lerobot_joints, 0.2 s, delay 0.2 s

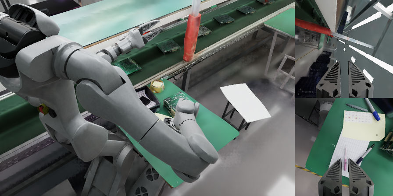R joints -94 -70 -29 -116 -27 -25 61, 317 -342 48, 7 2 -100, 98 18 7, 27. L joints 93 1 13 -107 -107 13 -3, 633 1 478, 88 -40 25, -10 36 93, 32. Camera -266 -536 1046, 57 38 -73, 56 -83 0
{"right_j1.pos": -94.0, "right_j2.pos": -69.6, "right_j3.pos": -28.6, "right_j4.pos": -116.0, "right_j5.pos": -26.6, "right_j6.pos": -24.6, "right_j7.pos": 61.0, "right_grip.pos": 23, "left_j1.pos": 92.6, "left_j2.pos": 1.1, "left_j3.pos": 12.7, "left_j4.pos": -106.6, "left_j5.pos": -107.4, "left_j6.pos": 12.7, "left_j7.pos": -2.8, "left_grip.pos": 27}

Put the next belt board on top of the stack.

{"right_j1.pos": -93.0, "right_j2.pos": -68.1, "right_j3.pos": -29.7, "right_j4.pos": -114.5, "right_j5.pos": -27.7, "right_j6.pos": -25.2, "right_j7.pos": 60.9, "right_grip.pos": 23, "left_j1.pos": 92.6, "left_j2.pos": 1.1, "left_j3.pos": 12.7, "left_j4.pos": -106.6, "left_j5.pos": -107.3, "left_j6.pos": 12.7, "left_j7.pos": -2.8, "left_grip.pos": 27}
